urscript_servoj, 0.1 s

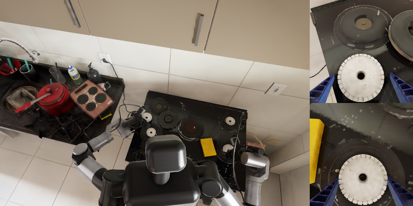R joints 36 -37 -53 -127 -76 82 -115, 188 -483 11, 52 7 -85, 13 -99 0, 81. L joints -53 56 -55 -104 49 38 68, 496 46 10, 55 -55 -63, -71 -71 0, 96. Camera -141 22 1251, 52 -4 -85, -10 -99 -2
servoj([0.6246, -0.6437, -0.9231, -2.2216, -1.3309, 1.4289, -2.0030]) # right
rq_move(55) # right
servoj([-0.9334, 0.9724, -0.9575, -1.8190, 0.8631, 0.6637, 1.1844]) # left
rq_move(18) # left

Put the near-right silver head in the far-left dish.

servoj([0.6266, -0.6607, -0.9483, -2.2317, -1.3536, 1.4467, -1.9818]) # right
rq_move(92) # right
servoj([-0.9660, 1.0409, -0.9171, -1.8980, 0.9085, 0.7271, 1.1410]) # left
rq_move(16) # left
